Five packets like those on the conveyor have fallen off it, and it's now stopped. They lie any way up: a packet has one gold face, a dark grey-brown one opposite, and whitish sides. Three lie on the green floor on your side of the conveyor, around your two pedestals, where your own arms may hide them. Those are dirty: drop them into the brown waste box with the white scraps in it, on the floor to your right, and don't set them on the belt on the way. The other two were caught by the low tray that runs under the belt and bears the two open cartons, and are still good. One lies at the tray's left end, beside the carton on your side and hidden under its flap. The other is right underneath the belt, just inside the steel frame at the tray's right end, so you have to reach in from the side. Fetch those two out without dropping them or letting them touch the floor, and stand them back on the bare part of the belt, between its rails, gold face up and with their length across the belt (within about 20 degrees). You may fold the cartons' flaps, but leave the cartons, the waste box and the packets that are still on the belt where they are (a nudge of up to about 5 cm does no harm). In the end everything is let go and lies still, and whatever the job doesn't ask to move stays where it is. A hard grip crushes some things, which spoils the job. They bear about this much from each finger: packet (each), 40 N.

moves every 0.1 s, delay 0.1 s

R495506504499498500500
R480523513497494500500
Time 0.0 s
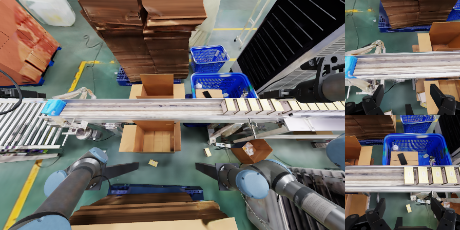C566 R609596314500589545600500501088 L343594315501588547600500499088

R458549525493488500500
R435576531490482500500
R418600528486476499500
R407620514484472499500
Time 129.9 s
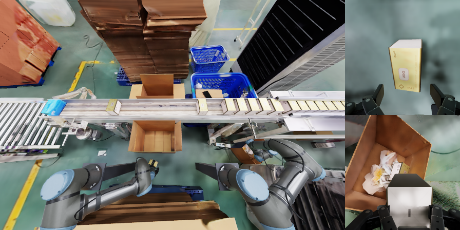C566 R772823261542591496574463444062 L422885229481592533458523412087

hold
hold
hold
R500500500500500500526 L498506501499500502500
R500500500500500500526 L497511501499500503500
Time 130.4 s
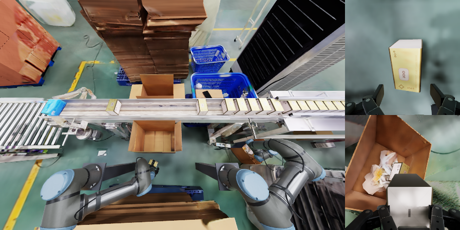C566 R772823261542591496574463444062 L422886229480592533459523412087

R500500500500500500526 L497515502498500504500
R500500500500500500521 L497514502499500503500
R500500500500500500508 L497513502499500503500
L497511501499500503500
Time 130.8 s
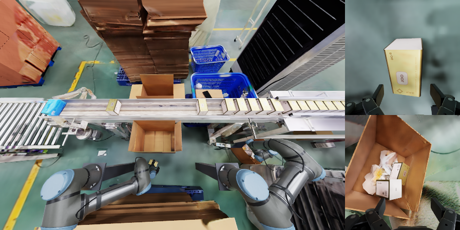C566 R772823261542591496574463444088 L421890230477592532458520412087

L498508501
L499507502
L499507502
L499508502
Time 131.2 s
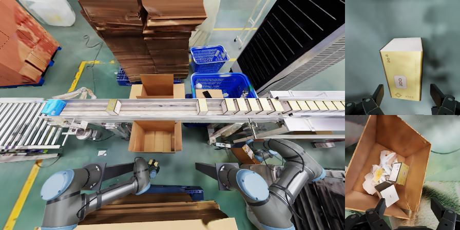C566 R772823261542591496574463444087 L421893230474592531457518411087

L499507502
L500506502
L499506502
L499505501
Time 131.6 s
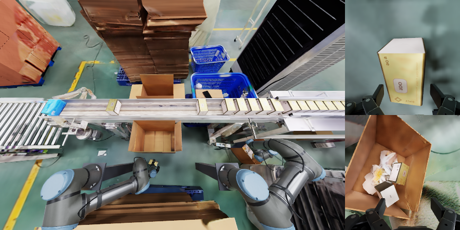C566 R772823261542591496574463444087 L420896231475592531457518411087

L499505501
L500504501
L500504502
L500503501
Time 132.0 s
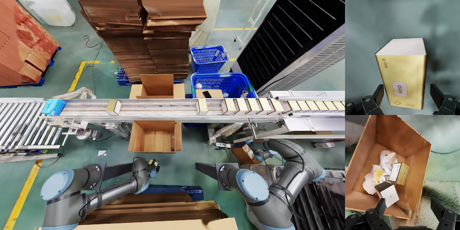C566 R772823261542591496574463444087 L420898231475592531457518411087

L499503501
L499503501
L499503501
L500502501
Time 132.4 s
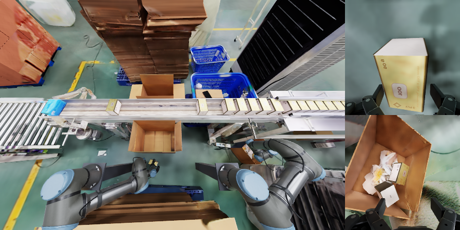C566 R772823261542591496574463444087 L420899232475592531457518411087

L500502501
L500503501
L500503501
L500503501
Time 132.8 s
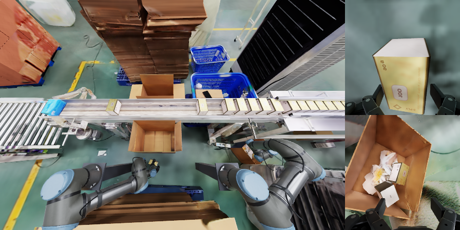C566 R772823261542591496574463444087 L420900232475592531457518411087

L500502501
L500503501
L499502501
hold
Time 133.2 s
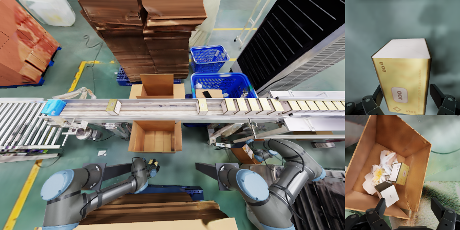C566 R772823261542591496574463444087 L420901232475592531457518411087

hold
hold
hold
L501500500500500500460
L500500500500500500460
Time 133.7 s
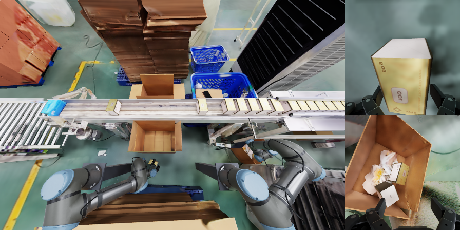C566 R772823261542591496574463444087 L420901232474592531457518411087

L500500500500500500460
L500500500500500500460
L500500500500500500460
L500500500500500500460
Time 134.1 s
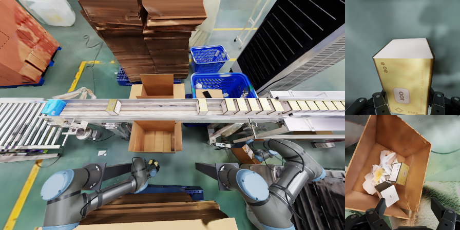C566 R772823261542591496574463444087 L420901232475592531457518411067

L500500500500500500460
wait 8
L506496500
L523486501500500498490
L548469502501500497490
L575451501502500494490
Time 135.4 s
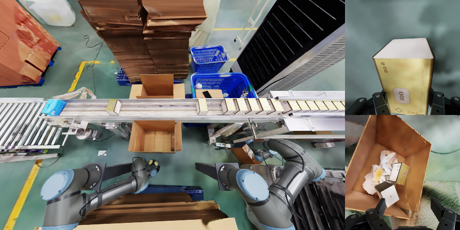C566 R772823261542591496574463444087 L423898232475592531457518411067

L589434496503500493490
L595420489503500492490
L594408482503500491490
L587400474502500491490
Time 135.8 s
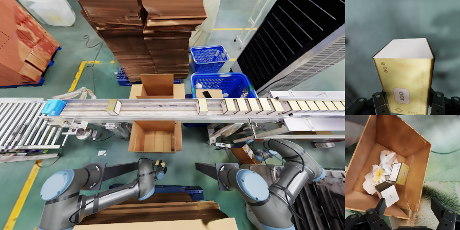C566 R772823261542591496574463444087 L453874230482592534459525412067

L574398469501500491490
L560403466501500492490
L545414469501499493490
L532432474501499494490
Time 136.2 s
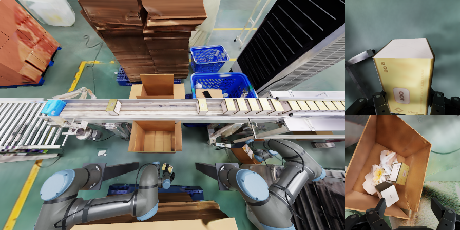C566 R772823261542591496574463444087 L478840220492593536462530413067

L519456483500500496490
L510479491
L505493497
L504497499
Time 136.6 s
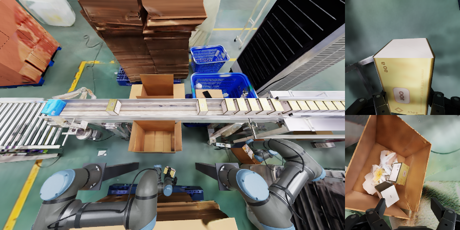C566 R772823261542591496574463444087 L483826214495593536464532413067

L503497500
L503497500
L503497500
L503498499
L502499500
hold
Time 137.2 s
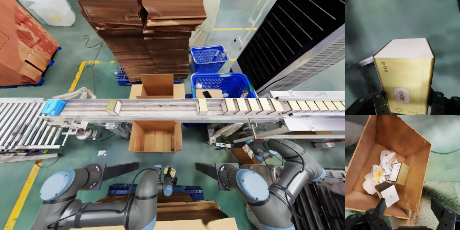C566 R772823261542591496574463444087 L484825214496593536464532413067

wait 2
L509493500500499498490
L529472500499498494490
L557441500497497488490
L579409500495496482490
L592382502494495478490
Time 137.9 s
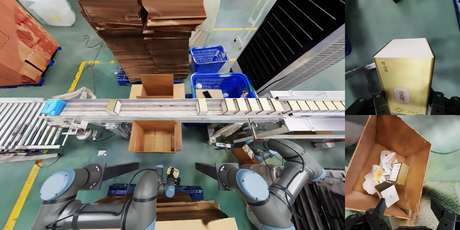C566 R772823261542591496574463444087 L497812214504594534469533411067

L560418502496497485490
L558406503496497484490
L558389503495497481490
L551400503496497483490
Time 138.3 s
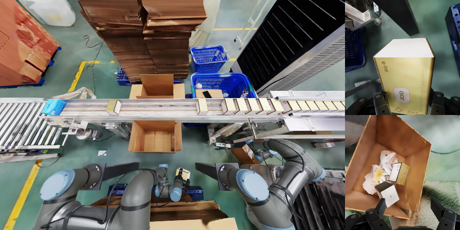C566 R772823261542591496574463444087 L518783215520593530478534409066

L541401504496497483490
L534398503496498483490
L539368504495497478490
L526396503497498483490
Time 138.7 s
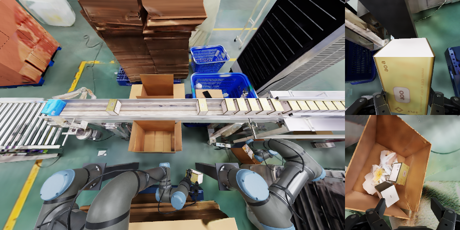C566 R772823261542591496574463444087 L540735216545586525492532406066

L512435503498499490490
L504472502499500496490
L500494501
hold
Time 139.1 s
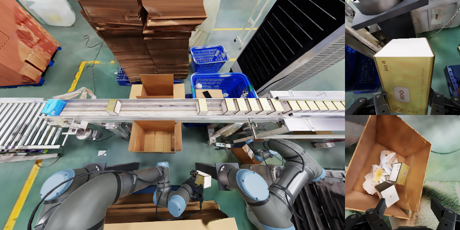C566 R772823261542591496574463444087 L545712217555580524497531405066

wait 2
L499496510499499499490
L495481536495495496490
L489458572491491491490
L477437603488487486490
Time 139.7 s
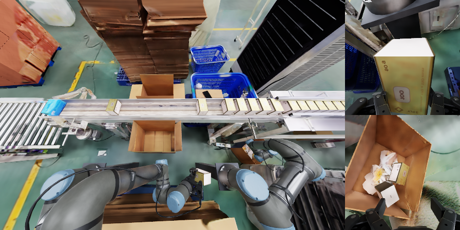C566 R772823261542591496574463444087 L544709224556579523501527404066

L464424618487485483490
L449419619488484481490
L440420609490485480490
L436428591494487481490
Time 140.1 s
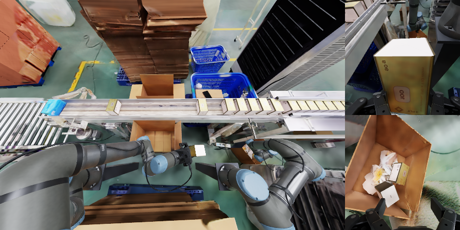C566 R772823261542591496574463444087 L530682265568569523523510403066

L444442567496490485490
L462463540498494490490
L483484517499498496490
L496497504
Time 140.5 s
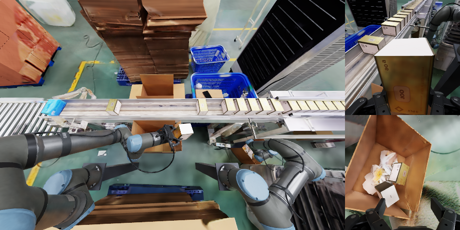C566 R772823261542591496574463444087 L512663288577558528535500406066

hold
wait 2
R499498501
R497491503503500500500
R492480507505501500500
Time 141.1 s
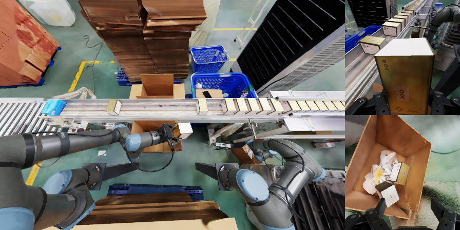C566 R772823261542591496574463444087 L511662288577558528535500406066

R489466511508501499500
R483456513510501498500
R478446516512501498500
R471438516514501498500
